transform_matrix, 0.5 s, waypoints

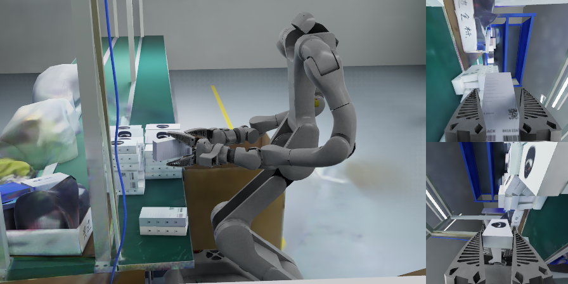R 445 -33 204, 84 54 10, 9 4 -100, 85. L 518 27 208, 94 -34 3, -3 -1 100, 119. Camera 540 1843 896, -10 -93 -34, -99 11 0
right matrix: 0.539 0.090 0.838 0.445 -0.842 0.038 0.538 -0.033 0.016 -0.995 0.097 0.204; gripper: 0.085
left matrix: 0.343 -0.034 0.939 0.518 0.939 -0.007 -0.343 0.027 0.018 0.999 0.030 0.208; gripper: 0.119

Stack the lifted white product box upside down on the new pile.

right matrix: 0.539 0.091 0.838 0.445 -0.842 0.040 0.537 -0.033 0.015 -0.995 0.098 0.204; gripper: 0.045
left matrix: 0.344 -0.028 0.939 0.519 0.939 -0.004 -0.344 0.026 0.013 1.000 0.025 0.207; gripper: 0.079
